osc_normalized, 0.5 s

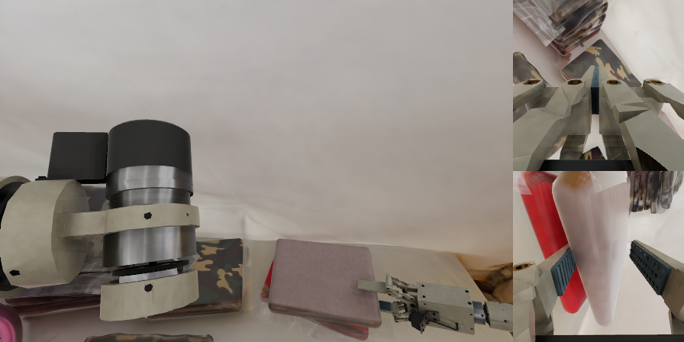R 680 -246 76, 38 82 -42, 19 38 91, 55. L 659 160 228, 55 30 -78, 73 -62 28, 0. Base. Camera 408 1 627, 80 0 -60, 0 -100 0

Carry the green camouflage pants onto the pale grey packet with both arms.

[-0.041, -0.089, -0.029, -0.357, 0.165, 0.009, -0.70, 0.000, 0.000, 0.000, 0.000, -0.002, -0.004, 1.00, 0.000, 0.000, 0.004]
